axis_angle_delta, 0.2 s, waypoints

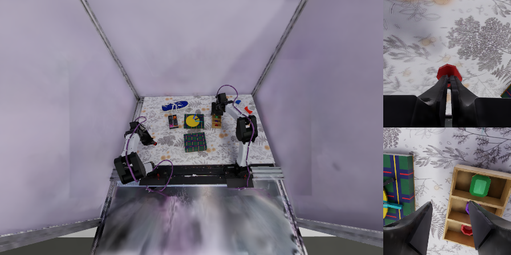R 473 -167 79, 49 22 -84, 6 -97 -22, 46. L 219 323 73, 35 -17 -92, 50 -80 34, 3. Camera -169 10 958, 50 2 -86, 0 -100 -2

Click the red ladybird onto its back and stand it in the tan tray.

right position: -0.1 2.4 2.9; rotation: 0.51 -0.69 0.51 13.8; gripper: 4.6
left position: 3.1 -3.8 2.6; rotation: -0.88 -0.36 -0.31 11.7; gripper: 0.0
